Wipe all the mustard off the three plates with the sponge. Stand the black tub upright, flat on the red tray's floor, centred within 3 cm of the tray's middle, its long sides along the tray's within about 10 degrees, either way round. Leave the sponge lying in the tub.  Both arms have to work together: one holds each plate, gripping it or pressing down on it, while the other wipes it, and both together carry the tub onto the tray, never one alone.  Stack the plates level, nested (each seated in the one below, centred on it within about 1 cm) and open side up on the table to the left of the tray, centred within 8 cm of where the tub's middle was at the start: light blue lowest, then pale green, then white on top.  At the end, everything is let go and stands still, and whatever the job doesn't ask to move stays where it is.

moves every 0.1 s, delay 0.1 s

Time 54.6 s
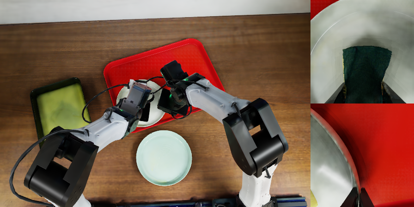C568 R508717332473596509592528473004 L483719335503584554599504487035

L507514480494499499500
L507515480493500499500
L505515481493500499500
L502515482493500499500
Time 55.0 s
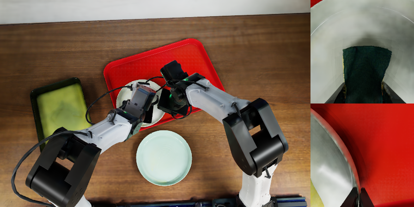C568 R508717332473596509592528473004 L486719334503584554599504488035

L500515484494500499500
L499515484494500500500
L498515485494500500500
L500500500500500500500
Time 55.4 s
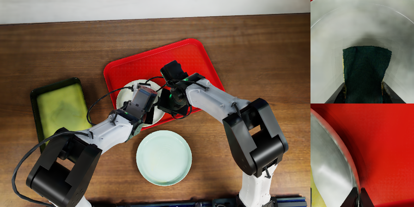C568 R508717332473596509592528473004 L486719333503584554599504488035

L500500500
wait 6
L500485503503500498500
L500470505506500496500
L498451505505497497500
L497436508505493497500
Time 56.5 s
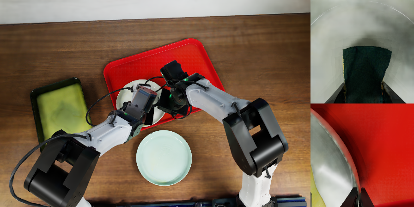C568 R508717332473596509592528473004 L487718332504584553599503487035

L479438513506489496500
L462444516508485496500
R499491501502499501497 L440462509506483497500
R498482503505499503497 L430475506505484498500
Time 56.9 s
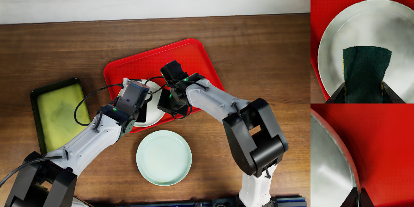C568 R508717332473596509592528473004 L478704329500586551600502496035

R497469506508499504497 L424485498502485499500
R496457507510499506497 L424492493500488500500
R495442506510499506497 L426492493500490500500
R494428504509499507497 L427492493500491501500
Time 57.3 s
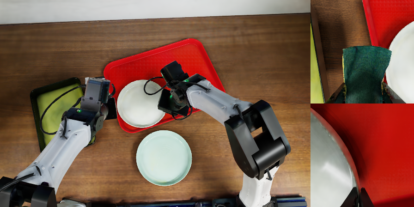C568 R509716331475596510593526473004 L453702328491586550599501517035

R496431487508502509497 L432492493500492501500
R496438474510506512498 L436492493500493501500
R503451453508510513498 L446496495500495501500
R508464441506514513498 L454499497501495501500
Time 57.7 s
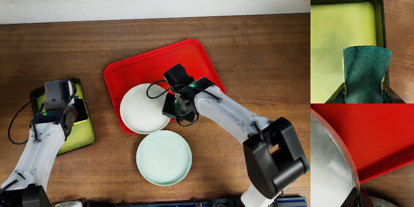C568 R513706320478597511593524472004 L429702325484588545595502530035

R510471437505516513498 L469510500
R510473437504517513498 L479522502
R507473444504517513498 L489532499
R506476449503517512498 L493533499
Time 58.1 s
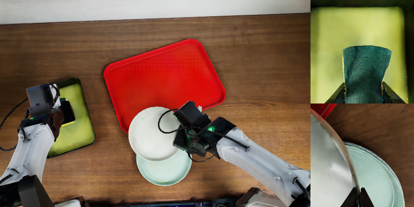C568 R521704295478597514589526462004 L420707324482587546594502534035

R504481459502517512498 L495526500
R502484468502516512498 L495519500
R499493480502513511498 L494514501
R496500487502510510498 L494511501
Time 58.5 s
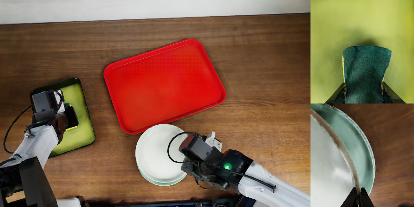C568 R526704279479596518584527453004 L420716324483587546595502532035

R493503495501507510498 L494507501
R488501501502505511498 L494502501
R486497504502503511498 L494500502
R486496504502502510498 L494499502
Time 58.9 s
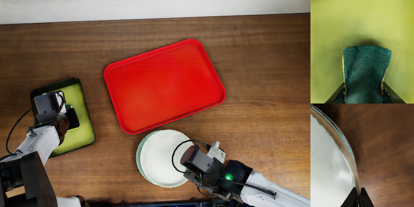C568 R528710276480596519581528448004 L420719324483587545595502532035

R488496503501501509498 L494499502
R487495503501500509498 L494499502
R489495501501500508498 L494499502
R491496500500500507498 L495499502
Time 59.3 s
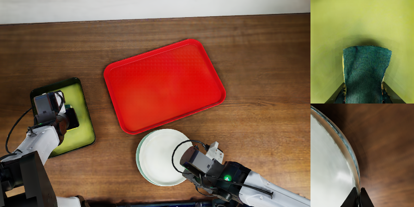C568 R527712277477595521580531448004 L420719324483587546595502533035

R492497499499500507498 L497499502
R492497499499500507498 L498498502
R492496499499500506498 L498498502
R492493499499500506498 L498498502
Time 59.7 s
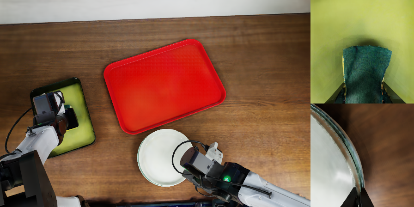C568 R527713277477595522579532448004 L419719324483587546595502533035

R491492500499500507498 L498498502
R491491500499500507498 L499498502
R491491500499500507498 L499498502
R491493499499500506498 L499498502
R492493499499500506498 L499498502
R492493500500500505498 L499498502
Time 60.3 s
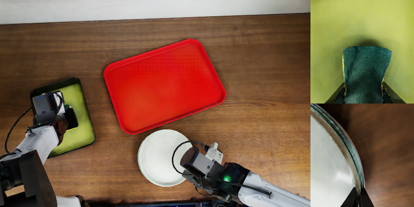C568 R527714276476595521579532448004 L419719324483587546594502533035

R493493501500500505498 L500498502
R495495502501500503498
R496496502
R498497502
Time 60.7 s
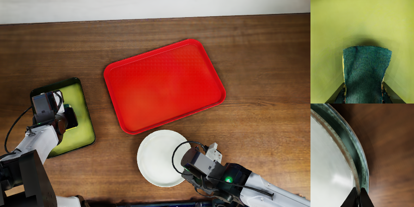C568 R525713276473594520578534448004 L419719324482587546594502533035

R498497502
R498497502
R498497502
R498497502
R498497502
R498497502
R498497502
R498498502
R499498502
R499498501
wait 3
